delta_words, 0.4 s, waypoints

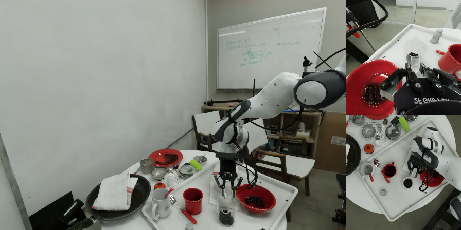R 216 551 634, -21 61 -76, -96 3 28, 25. Camera 627, -1 25 97, 100 6 0

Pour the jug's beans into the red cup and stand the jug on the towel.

R left 8 up 10 away 2 tipaway 1 cw 1 tipleft 1 close 25
